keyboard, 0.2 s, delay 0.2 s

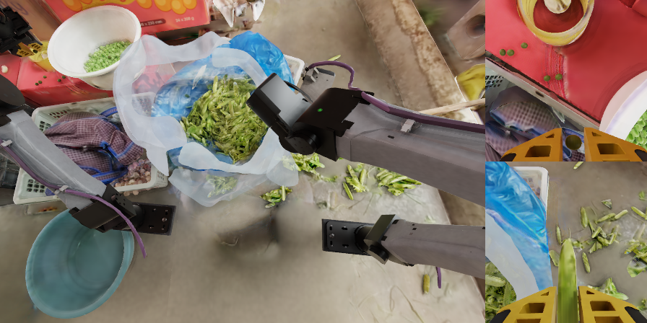R 128 414 253, 29 67 68, 92 -2 -38, 11. L -598 381 447, -24 93 26, 76 1 65, 10. Camera 737, -5 96 29, 100 5 0

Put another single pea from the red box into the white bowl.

R> d35 f42 w4 k2 e1 j1 x2 L> d26 f8 w14 i1 e2 x2
